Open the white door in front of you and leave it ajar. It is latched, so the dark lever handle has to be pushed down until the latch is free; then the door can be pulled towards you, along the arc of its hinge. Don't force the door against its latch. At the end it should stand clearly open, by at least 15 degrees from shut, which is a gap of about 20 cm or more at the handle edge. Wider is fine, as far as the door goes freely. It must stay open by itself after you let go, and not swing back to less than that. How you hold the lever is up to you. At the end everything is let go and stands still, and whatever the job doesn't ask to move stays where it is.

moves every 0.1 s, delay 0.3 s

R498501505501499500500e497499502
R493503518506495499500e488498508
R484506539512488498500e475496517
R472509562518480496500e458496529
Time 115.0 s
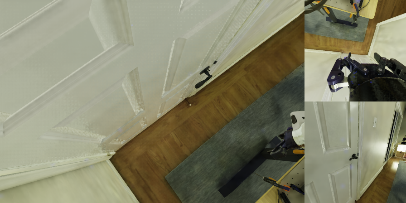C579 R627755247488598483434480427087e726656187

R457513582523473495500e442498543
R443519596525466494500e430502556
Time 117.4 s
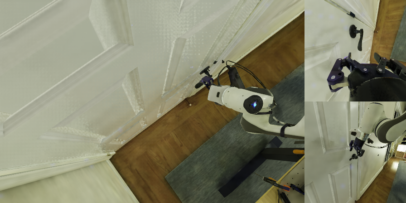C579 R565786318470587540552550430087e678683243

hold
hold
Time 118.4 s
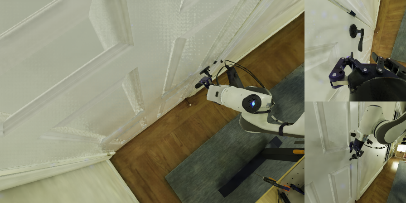C579 R564790320471587539553549431065e676686246

R488518511
R488513509
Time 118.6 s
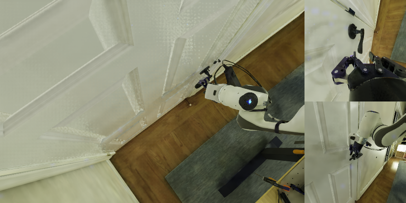C579 R563795322470587538553549431046e675690248

R490507507
R492506506
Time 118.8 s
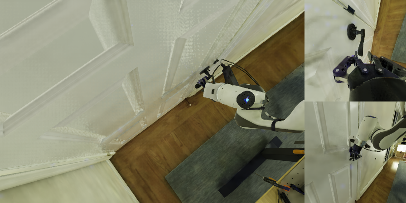C579 R562798323470587538553548430045e674692249

R493506506
R494507506
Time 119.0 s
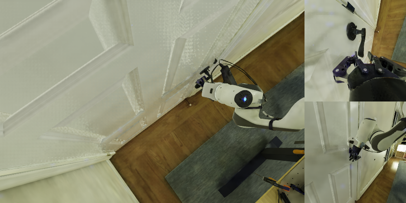C579 R561800324470587538553548430046e673695250

R494509505
R495507504
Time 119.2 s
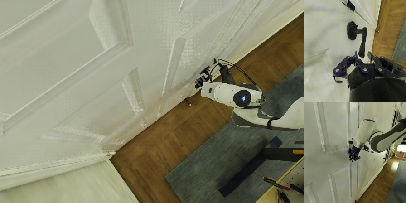C579 R560800325470587538553549430046e672696251

R496503503
R496500502
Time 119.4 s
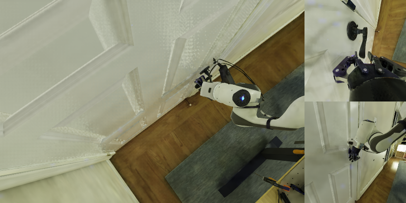C579 R560801325470587538552549430046e672697251

R497498501502499500460
R497498501502499500460
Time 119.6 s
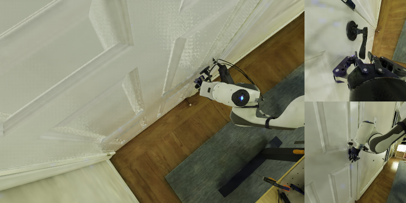C579 R560803326470587538553549430046e671698252

R498499500502500500460
R498499500502500500467
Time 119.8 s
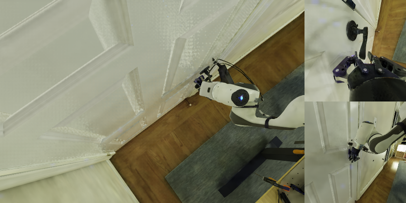C579 R559803326470587538553549430043e671698252

R499500499501500500476
R499500499501500500476
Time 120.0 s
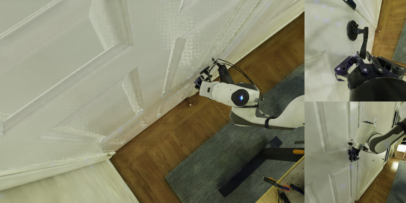C579 R559802326470587539553549431023e671698252

R499500499501500500476
hold
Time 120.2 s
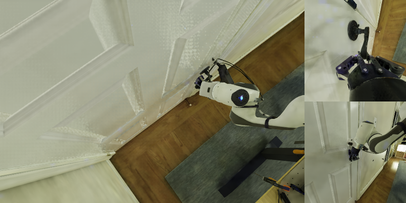C579 R559802326470587539553549431023e671698252

hold
hold
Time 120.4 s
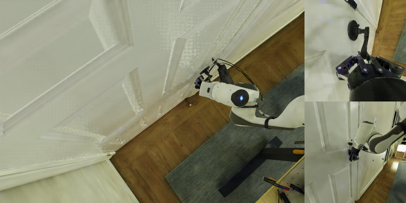C579 R559803326470587539553550432023e670698251

R500499499
R500499498
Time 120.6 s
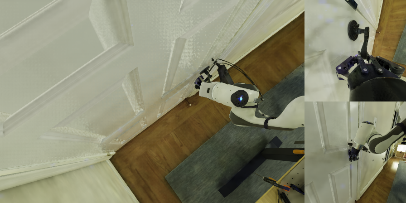C579 R559803326470587540554550432023e670698251

R500498498
R500499498
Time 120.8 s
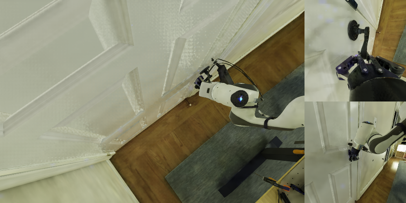C579 R559803326470587540554550432023e670698251

R500499498
R500499498
R500499498
R500499498
R500499498
R500499498
R500499498
R500499498
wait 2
R500505499505500494490
R501511500510500487490
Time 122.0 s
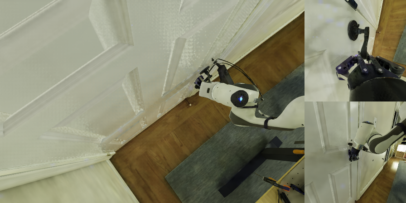C579 R559803326470587540553550432023e670698251

R502517501515500481490
R503520503518500477490
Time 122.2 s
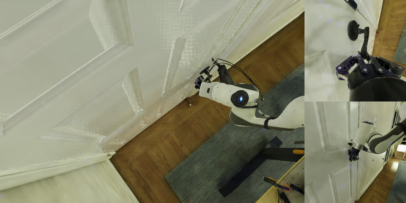C579 R559803326470587540553550432023e670698251

R504523504518500474490
R506527505518500473490
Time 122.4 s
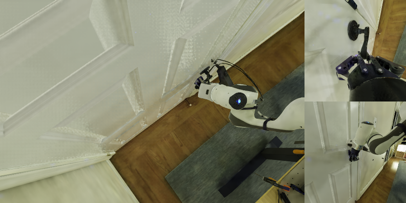C579 R559803326474586543555550434023e668698249

R507531507518500473490
R509532508519499473490
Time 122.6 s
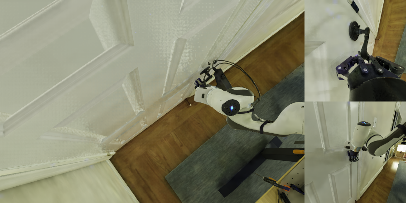C579 R560804327482584551560550437023e663699245

R511532510519499472490
R513532511519500472490
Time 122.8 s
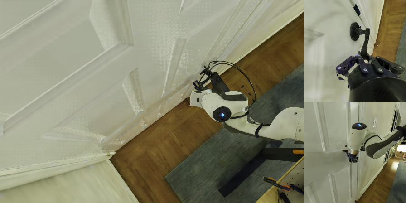C579 R560806327494580560566548442022e658702241

R514530511517500474490
R514529512515500476490
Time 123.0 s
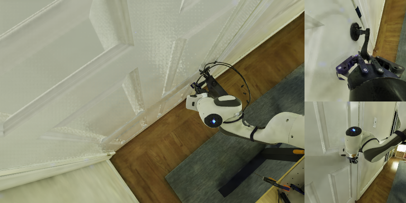C579 R561808327500576565570546446022e655705239

R515527510512501479490
R516525509510501482490
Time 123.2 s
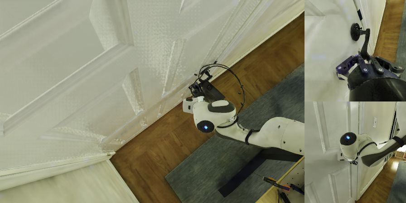C579 R562810328508570571575543450022e651709236

R517522504507501486490
R517520500504502489490
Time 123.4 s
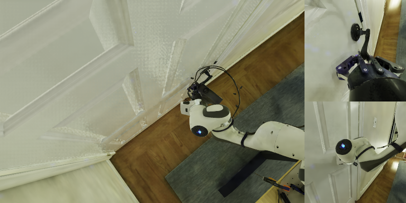C579 R563812329514563576579539452022e648714234

R520519494503503491490
R524519488502504493490
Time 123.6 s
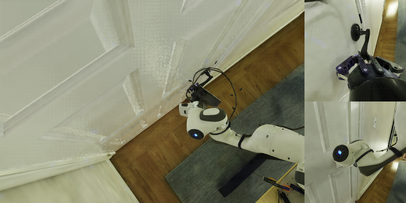C579 R564813328519559579580537453022e647716232

R526516478498505498490
R527513469494506504490
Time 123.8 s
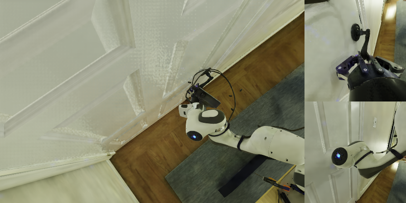C579 R565813327521557579581536453022e646717231

R528509458489507510490
R529507450485508514490
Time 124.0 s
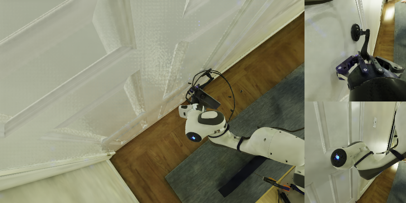C579 R566813326522556580580536452022e646716230

R530506444483508517490
R530505441482507519490
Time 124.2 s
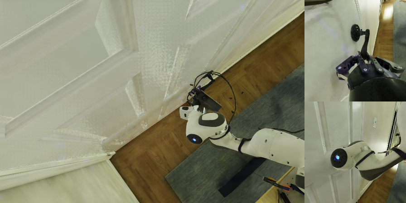C579 R567812322522558578577539449022e647711230

R526508451485505514490
R525508450486505514490
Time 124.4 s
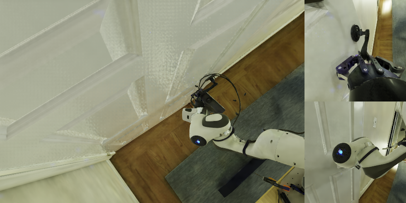C579 R569810317519564574571543444022e650704229

R523507449486505514490
R520509457488504511490
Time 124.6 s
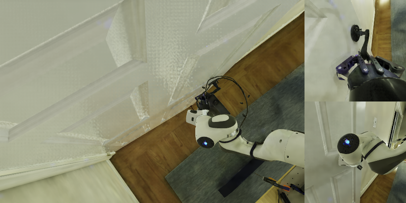C579 R571809312516569570565546440022e653698228

R519507455487504513490
R518505452487504515490
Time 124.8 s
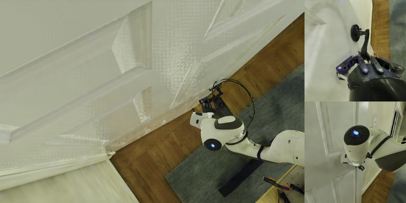C579 R574807305511575566558549435022e658690227

R515506459489503513490
R516502456489503514490
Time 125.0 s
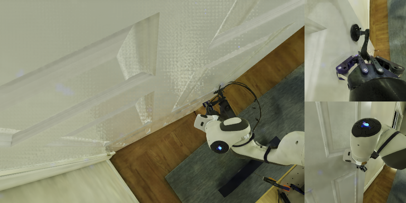C579 R576806299507578562552550431022e661685226

R516499453489504515490
R513502462491503512490
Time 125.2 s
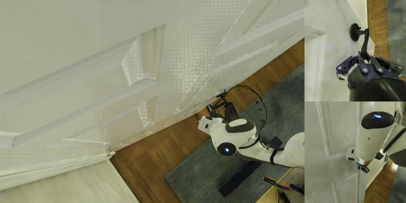C579 R577805294502581558546551427022e665681225

R512501461492503512490
R512501460493503512490
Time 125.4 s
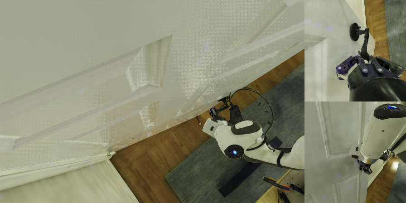C579 R579803289497583555539552424023e668677224

R511502461495503509490
R511502462496503506490
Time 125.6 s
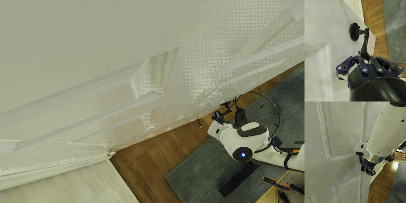C579 R580802285493585553535551422023e671675222

R509504466498502502490
R508505470499501500490
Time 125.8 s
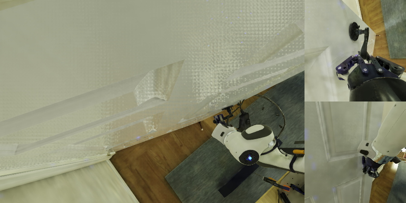C579 R582802279489586550529551419023e673672221

R506506478
R505505485501500498490
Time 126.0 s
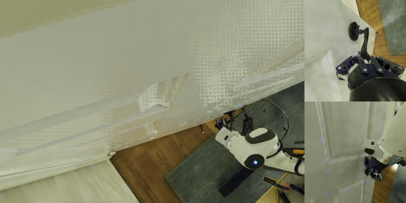C579 R584801273487587548523550416023e676670218

R502505495502499498490
R501504504502498497490
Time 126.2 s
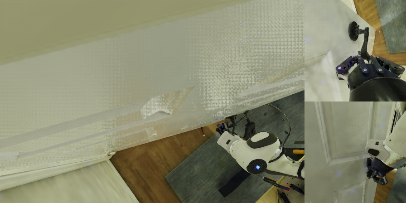C579 R585801268487587547521549415023e677669217

R499504510503497497523
R499504513503496497523
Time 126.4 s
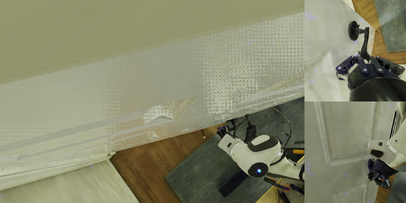C579 R585801266487587547520549415023e677668216

R499498509503496497523
R500491505503496497515
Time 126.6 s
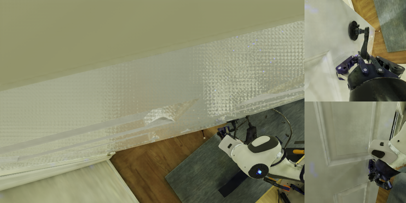C579 R585801265487587547520549415023e678668216

R502478498503496497507
R505466491503496496500
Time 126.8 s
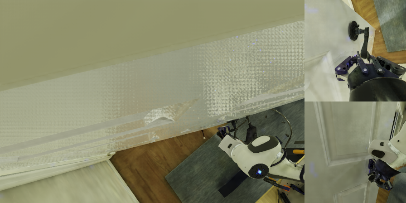C579 R585801265487587547520549415034e678668216

R509455484503496496500
R514449481504495494500
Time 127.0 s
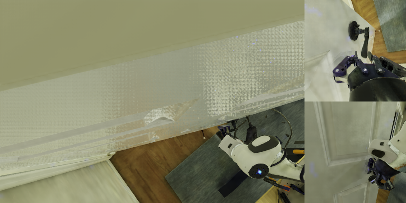C579 R585800265486587547519549415046e678668216

R516461488504495493500
R516475497504495493500
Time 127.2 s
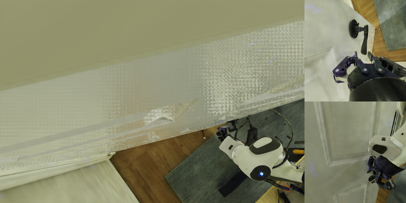C579 R584796263485587546518548414046e680666214

R514490504504495492500
R512499507503496492500
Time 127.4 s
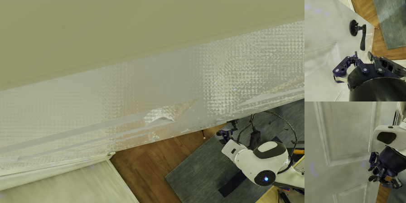C579 R584788258484587546517549414046e686663210

R509501508503496492500
R507500508503496492500
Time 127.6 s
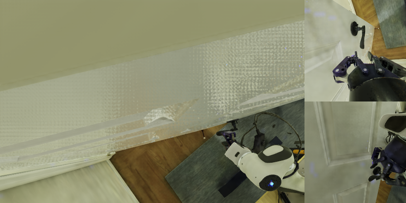C579 R585785257483587547518549415046e689661208

R504499507503496494500
R500498505502496496500
